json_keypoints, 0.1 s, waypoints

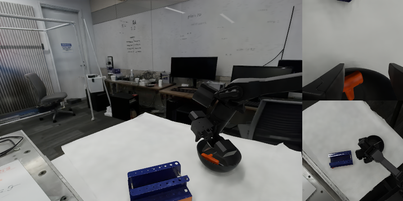R 479 75 137, 38 5 -93, 88 -33 34, 40. Camera 250 522 475, 71 -63 -32, -67 -74 -3
{"arm": {"points": [433.6, 69.4, 248.4, 452.5, 85.4, 127.2, 505.0, 65.4, 147.5]}}

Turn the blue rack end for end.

{"arm": {"points": [433.9, 69.6, 248.1, 453.2, 85.7, 127.0, 505.7, 65.8, 147.5]}}
